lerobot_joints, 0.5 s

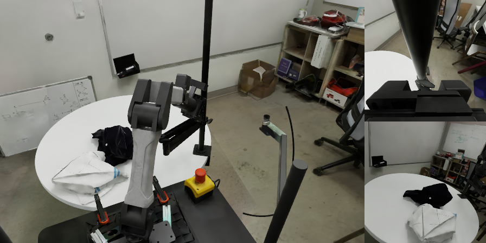R joints -39 122 90 -11 22 16, 393 -379 223, 30 -72 -63, -91 -42 4, 19. Camera -391 38 847, 74 -33 -58, -41 -91 0
{"j1.pos": -38.6, "j2.pos": 121.6, "j3.pos": 90.2, "j4.pos": -11.4, "j5.pos": 21.6, "j6.pos": 16.1, "grip.pos": 26}

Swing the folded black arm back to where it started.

{"j1.pos": -38.7, "j2.pos": 121.5, "j3.pos": 89.3, "j4.pos": -9.4, "j5.pos": 18.3, "j6.pos": 15.0, "grip.pos": 69}
